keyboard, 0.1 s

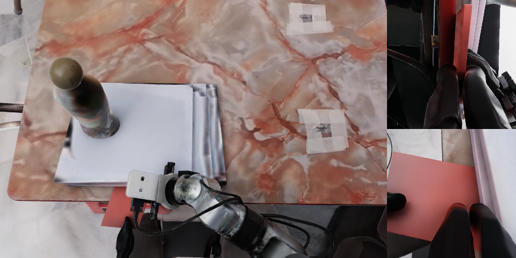R -115 707 121, -75 65 14, 10 -9 99, 0. L -132 725 58, 9 0 100, 0 -100 0, 4. Camera 1065, 0 94 34, 100 0 0

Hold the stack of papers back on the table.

R> w1 L> s2 x4
